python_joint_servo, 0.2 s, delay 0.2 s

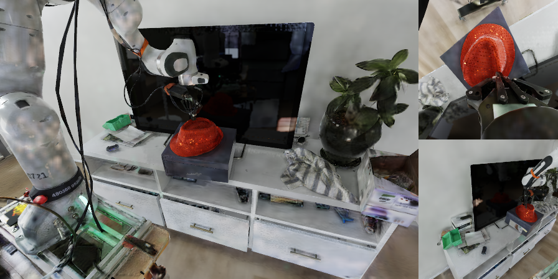R joints -10 17 0 -125 0 144 7, 554 -99 242, 0 -1 -100, 28 96 -1, 4. Camera -167 -636 695, 71 45 -54, 50 -86 -6
arm.servo_j([-0.176, 0.296, 0.004, -2.174, 0.005, 2.509, 0.119])
arm.gripper.move(0.004)

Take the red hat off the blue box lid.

arm.servo_j([-0.167, 0.221, 0.009, -2.183, 0.007, 2.434, 0.132])
arm.gripper.move(0.000)
